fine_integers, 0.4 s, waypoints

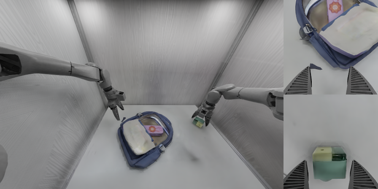R 535 -525 43, 8 -10 -99, 78 62 0, 111. L 506 199 179, 1 -19 -98, -99 12 -3, 98. Base. Camera 46 26 675, 83 0 -55, -1 -100 0
53451,-52500,4251,13115,27218,-855,11080,50587,19913,17934,19947,-22634,2253,9776,0,0,0

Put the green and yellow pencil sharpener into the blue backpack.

53481,-52624,4155,13056,27217,-897,10566,50594,19911,17939,19936,-22644,2262,9785,0,0,0
